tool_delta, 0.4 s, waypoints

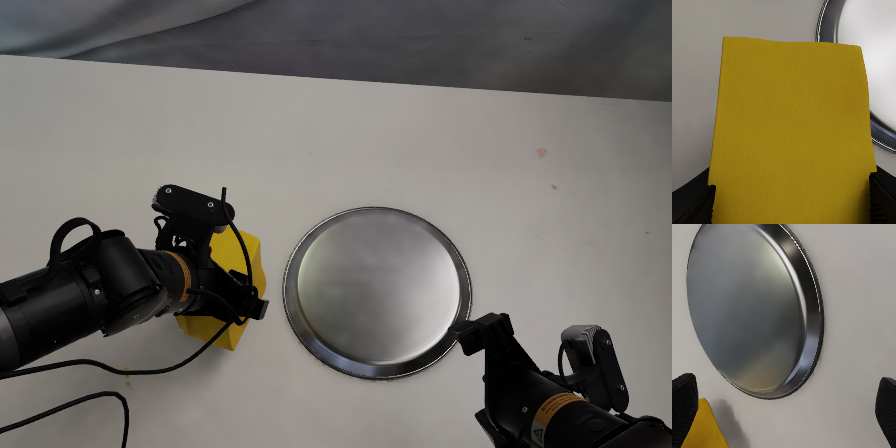R 149 599 184, -28 78 56, 34 63 -70, 95. L -138 595 288, 15 89 43, 93 3 -37, 55. Camera 734, 0 85 52, 100 0 0

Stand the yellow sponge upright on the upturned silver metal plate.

R500500500500500500501 L591624534481504531495
